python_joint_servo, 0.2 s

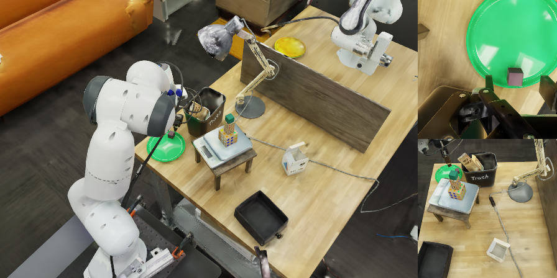R joints -9 22 33 -129 -23 147 24, 490 233 130, 2 -1 -100, -29 96 -1, 55. Camera -133 -480 1295, 47 37 -80, 62 -78 0
arm.servo_j([-0.159, 0.383, 0.584, -2.249, -0.410, 2.558, 0.419])
arm.gripper.move(0.055)

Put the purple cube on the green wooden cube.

arm.servo_j([-0.056, 0.570, 0.505, -2.077, -0.479, 2.542, 0.509])
